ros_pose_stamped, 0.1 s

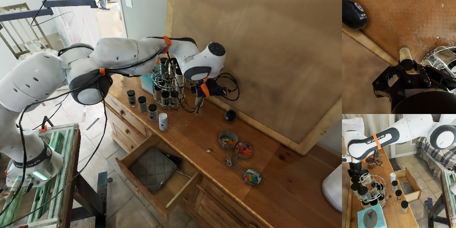R 785 207 77, 4 34 -94, -99 12 1, 44. Camera 465 -495 736, 15 66 -74, 98 -22 0
pose: {position: {x: 0.7848, y: 0.2067, z: 0.0768}, orientation: {x: -0.653, y: 0.737, z: 0.118, w: 0.128}}
gripper: {position: 0.0438}

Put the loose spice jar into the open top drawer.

pose: {position: {x: 0.7838, y: 0.2067, z: 0.0804}, orientation: {x: -0.653, y: 0.737, z: 0.119, w: 0.128}}
gripper: {position: 0.0041}
